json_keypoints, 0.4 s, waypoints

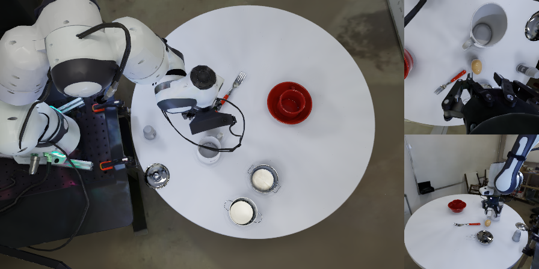R 473 7 98, -2 -1 -100, -100 -8 2, 64. Camera 399 -397 1415, 5 25 -97, 98 -19 0
{"arm": {"points": [474.7, 7.5, 218.0, 514.7, 9.9, 97.4, 431.1, 3.4, 98.7]}}

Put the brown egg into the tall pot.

{"arm": {"points": [485.6, 9.1, 151.6, 526.5, 17.8, 31.4, 444.1, 0.6, 31.7]}}
